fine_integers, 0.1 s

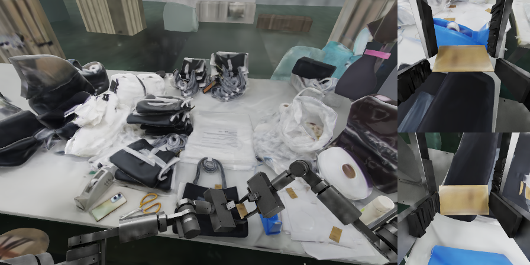R 451 -207 141, -12 56 -82, 97 23 1, 62. L 445 -184 125, 19 -79 -58, -97 -23 -1, 84. Base. Camera 60 -2 966, 73 0 -68, 0 -100 0
45064,-20695,14134,-16285,-20571,-5210,6156,44520,-18437,12467,18708,-14826,9649,8370,0,0,0

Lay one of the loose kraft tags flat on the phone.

45067,-20699,14135,-16282,-20565,-5205,5603,44514,-18441,12469,18708,-14826,9649,8047,0,-1,-1
